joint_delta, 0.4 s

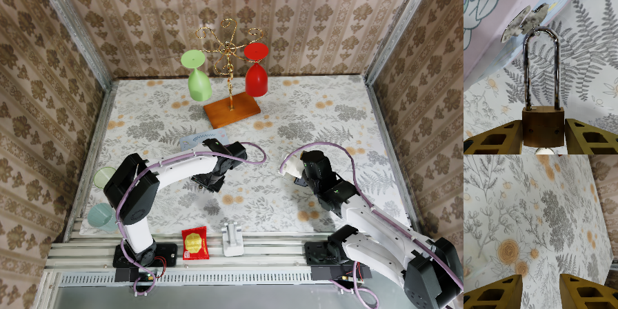R joints 29 52 26 -12 18 -50, 273 -205 119, 79 10 -60, 59 -37 72, 25. L joints -53 103 71 -66 -20 -24, 227 123 63, 18 32 -93, -41 -83 -37, 28. Camera -165 6 938, 49 2 -87, -1 -100 -3

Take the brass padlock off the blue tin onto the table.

R511481488514453493501 L449452410614350581472
